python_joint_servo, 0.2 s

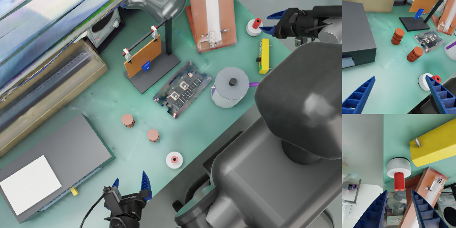R joints 27 -69 11 -104 -62 9 85, 307 -428 93, 64 13 -76, -19 98 0, 46. L joints -11 95 -88 -107 58 -43 74, 207 314 128, 59 -58 -56, -43 -82 38, 97. Camera 124 212 1202, 14 -13 -98, -67 -74 0
right.servo_j([0.475, -1.213, 0.189, -1.819, -1.088, 0.151, 1.491])
right.gripper.move(0.046)
left.servo_j([-0.199, 1.664, -1.528, -1.865, 1.004, -0.757, 1.290])
left.gripper.move(0.097)

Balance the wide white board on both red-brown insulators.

left.servo_j([-0.236, 1.890, -1.481, -2.053, 1.224, -0.504, 1.258])
left.gripper.move(0.100)
